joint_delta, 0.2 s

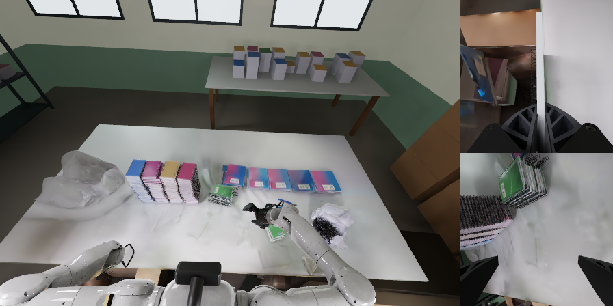R joints 17 -7 -28 -114 171 28 -33, 410 -188 226, 36 61 -71, -36 -61 -71, 89. L joints 72 17 -23 -119 -164 -35 47, 184 557 62, 1 50 -87, 100 -2 0, 6. Camera -57 -70 1206, 69 0 -72, 3 -100 3

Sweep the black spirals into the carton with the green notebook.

R500500500500500500500501 L493530485471501508523497
